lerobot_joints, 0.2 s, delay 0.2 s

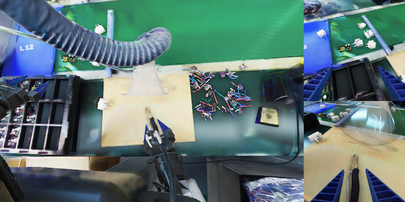R joints 48 -33 28 -132 2 5 -88, 196 -121 56, 79 41 -45, 46 -89 0, 50. L joints 24 37 27 -142 56 59 96, 348 323 190, 79 -21 -58, -26 -97 -1, 103. Camera 158 -213 711, 20 14 -97, 3 -99 -14
{"right_j1.pos": 48.4, "right_j2.pos": -33.2, "right_j3.pos": 28.4, "right_j4.pos": -132.1, "right_j5.pos": 1.6, "right_j6.pos": 4.9, "right_j7.pos": -88.0, "right_grip.pos": 48, "left_j1.pos": 23.9, "left_j2.pos": 37.2, "left_j3.pos": 27.1, "left_j4.pos": -141.6, "left_j5.pos": 56.1, "left_j6.pos": 59.1, "left_j7.pos": 95.8, "left_grip.pos": 100}

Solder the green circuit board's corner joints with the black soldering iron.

{"right_j1.pos": 45.2, "right_j2.pos": -31.4, "right_j3.pos": 29.0, "right_j4.pos": -123.0, "right_j5.pos": 1.6, "right_j6.pos": -0.6, "right_j7.pos": -88.0, "right_grip.pos": 49, "left_j1.pos": 23.9, "left_j2.pos": 37.2, "left_j3.pos": 27.1, "left_j4.pos": -141.6, "left_j5.pos": 56.1, "left_j6.pos": 59.1, "left_j7.pos": 95.8, "left_grip.pos": 100}
